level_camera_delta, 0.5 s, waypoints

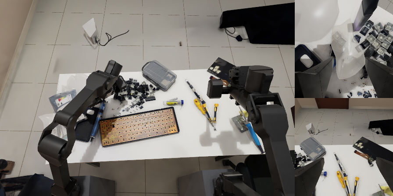R 292 617 351, -5 62 78, 100 1 5, 86. L -188 826 397, -19 93 30, 84 -1 55, 49. Camera 900, 0 91 41, 100 -1 0

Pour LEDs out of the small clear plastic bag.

R500500500500500500500 L496508507500498501488
